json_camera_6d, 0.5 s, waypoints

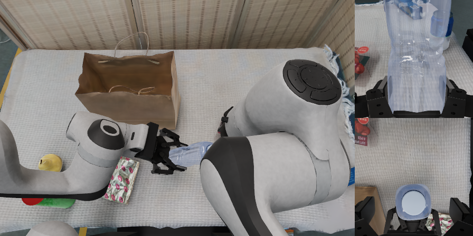R 104 73 576, -16 36 92, -17 91 -38, 85. L 17 121 730, 85 33 41, -16 91 -38, 54. Camera 866, -1 -39 -92
{"right": {"position": [0.104, 0.073, 0.576], "rotation": [0.974, 0.212, 0.083, -0.166, 0.910, -0.379], "gripper": 0.085}, "left": {"position": [0.017, 0.121, 0.730], "rotation": [0.496, -0.258, -0.829, -0.164, 0.910, -0.382], "gripper": 0.054}}

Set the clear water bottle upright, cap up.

{"right": {"position": [0.069, 0.092, 0.634], "rotation": [0.971, 0.220, 0.088, -0.172, 0.909, -0.379], "gripper": 0.085}, "left": {"position": [0.017, 0.121, 0.730], "rotation": [0.499, -0.257, -0.828, -0.165, 0.910, -0.381], "gripper": 0.015}}
